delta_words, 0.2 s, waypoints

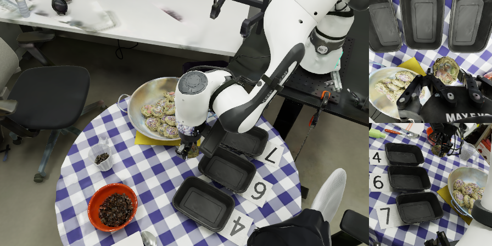R 15 801 486, -1 100 6, -53 5 -85, 56. Camera 958, 0 80 60, 100 0 0

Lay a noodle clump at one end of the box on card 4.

R right 21 down 2 near 34 tipaway 1 tipright 1 close 39
